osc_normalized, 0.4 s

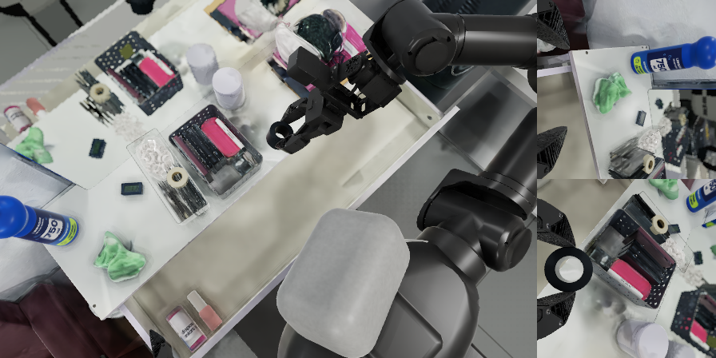R 371 -169 128, 37 46 -81, 60 -78 -17, 54. L 270 333 119, 78 -21 -58, -27 -96 -1, 92. Camera 164 62 880, 20 -18 -96, -68 -73 0

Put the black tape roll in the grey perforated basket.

[0.148, 0.422, 0.005, -0.237, 0.124, -0.619, 0.72, 0.000, 0.000, 0.000, 0.000, 0.000, 0.000, -1.00]
